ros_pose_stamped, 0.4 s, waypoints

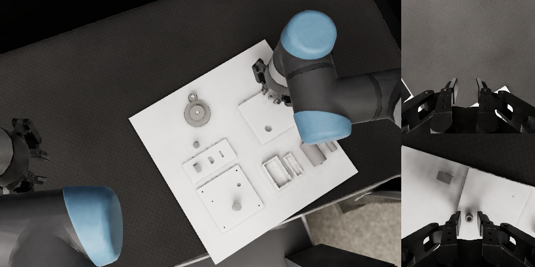R 507 -193 48, 0 0 -100, -87 -49 0, 25. L 469 280 224, 0 0 -100, 93 -37 0, 28. Camera 317 44 833, 19 -7 -98, -32 -95 0
right_pose: {position: {x: 0.5074, y: -0.1930, z: 0.0477}, orientation: {x: 0.864, y: -0.503, z: 0.002, w: 0.001}}
right_gripper: {position: 0.0255}
left_pose: {position: {x: 0.4695, y: 0.2802, z: 0.2244}, orientation: {x: 0.829, y: 0.559, z: -0.002, w: 0.000}}
left_gripper: {position: 0.0279}

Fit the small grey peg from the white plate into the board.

right_pose: {position: {x: 0.5069, y: -0.1923, z: 0.0431}, orientation: {x: 0.864, y: -0.504, z: 0.002, w: 0.001}}
right_gripper: {position: 0.0256}
left_pose: {position: {x: 0.4694, y: 0.2801, z: 0.2244}, orientation: {x: 0.828, y: 0.561, z: -0.001, w: -0.001}}
left_gripper: {position: 0.0283}
